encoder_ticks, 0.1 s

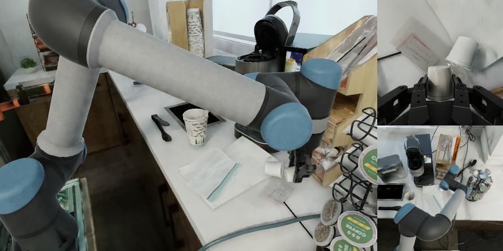R joints -211 -59 86 -116 -84 -183, 650 -206 46, 4 10 -99, 47 88 11, 33. Camera 208 -551 488, 34 81 -48, 90 -42 -8
-355,1371,3030,729,1094,-34,33

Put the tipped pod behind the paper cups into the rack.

-355,1369,3029,730,1093,-34,1
